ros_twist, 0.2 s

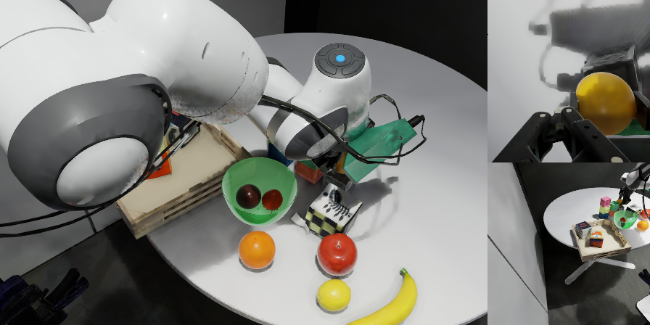R 789 -177 86, 39 3 -92, -88 32 -36, 56. Camera 162 -402 746, 54 42 -73, 62 -79 0

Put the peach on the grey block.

twist: {linear: {x: 0.001, y: -0.004, z: 0.002}, angular: {x: 0.00, y: 0.00, z: 0.00}}
gripper: {position: 0.016}
